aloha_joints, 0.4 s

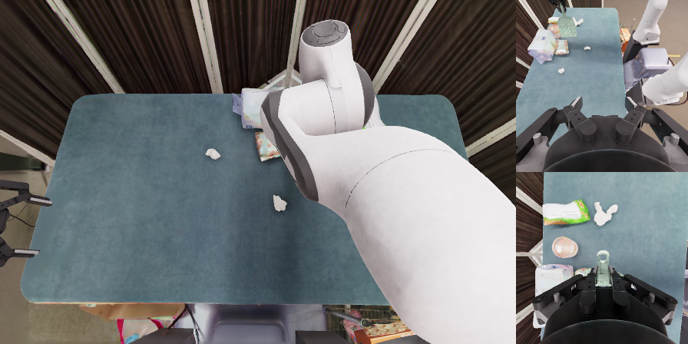R joints 40 17 -33 -112 -4 125 52, 595 -204 212, 0 -22 -98, -100 -5 1, 20. L joints 0 -28 36 -140 -14 99 78, 325 378 319, 1 -56 -83, -100 -3 0, 85. Camera 234 -36 850, 37 0 -93, 2 -100 0
[-0.003, -0.491, 0.620, -2.445, -0.242, 1.735, 1.353, 1.00, 0.696, 0.291, -0.583, -1.963, -0.070, 2.183, 0.904, 0.24]

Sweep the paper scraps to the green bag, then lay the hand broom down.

[-0.003, -0.491, 0.620, -2.445, -0.242, 1.735, 1.353, 1.00, 0.761, 0.410, -0.559, -1.818, -0.013, 2.080, 1.166, 0.00]
